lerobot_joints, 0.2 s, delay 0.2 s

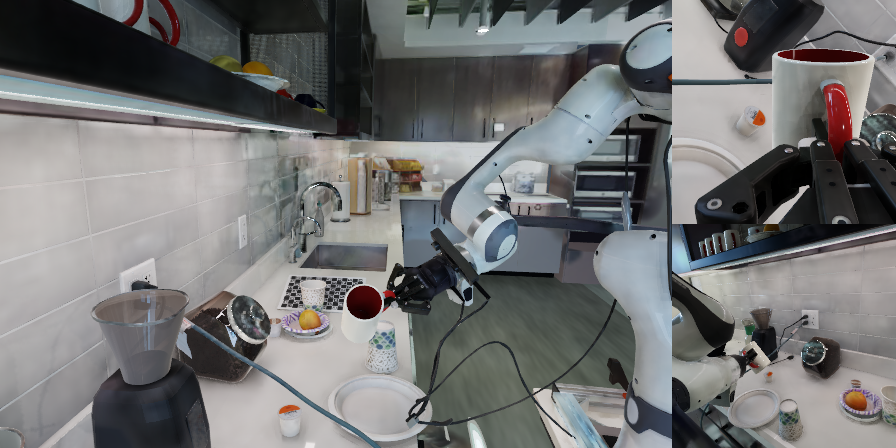R joints 54 -21 -100 -149 78 129 -6, 459 -169 239, 79 53 -32, 60 -54 59, 6. Camera 396 632 575, 20 -96 -20, -98 -20 0
{"j1.pos": 54.1, "j2.pos": -21.4, "j3.pos": -100.0, "j4.pos": -148.6, "j5.pos": 78.4, "j6.pos": 129.4, "j7.pos": -6.3, "grip.pos": 7}

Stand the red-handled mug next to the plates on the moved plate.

{"j1.pos": 68.1, "j2.pos": -41.6, "j3.pos": -126.2, "j4.pos": -142.0, "j5.pos": 65.5, "j6.pos": 121.2, "j7.pos": 10.3, "grip.pos": 0}
